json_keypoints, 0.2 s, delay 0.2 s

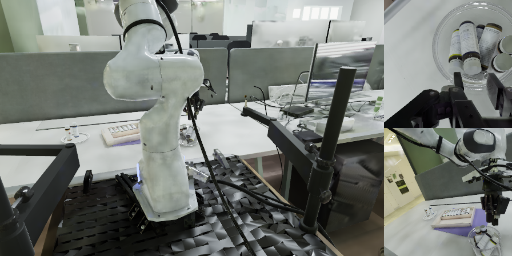R 464 -252 113, -47 14 -87, 64 74 -22, 26. Camera -618 106 525, 88 -29 -38, -31 -95 0
{"arm": {"points": [519.9, -269.4, 217.6, 449.5, -269.3, 117.8, 478.6, -235.5, 107.7]}}

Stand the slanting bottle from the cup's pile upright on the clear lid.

{"arm": {"points": [514.2, -261.6, 204.7, 443.3, -261.6, 105.3, 471.3, -226.4, 95.9]}}
